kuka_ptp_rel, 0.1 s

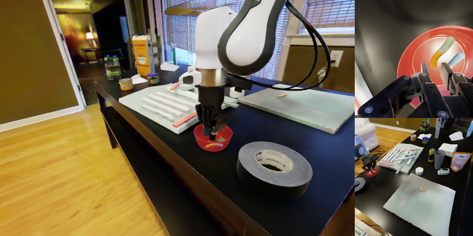R joints 6 32 8 -131 -15 162 -52, 494 144 31, 0 0 -100, -98 19 0, 23. Camera 180 503 337, 71 -53 -46, -62 -78 -6

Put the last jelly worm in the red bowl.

PTP_REL {A1 -0.35, A2 -1.11, A3 0.43, A4 -0.42, A5 0.31, A6 -0.75, A7 -0.24}
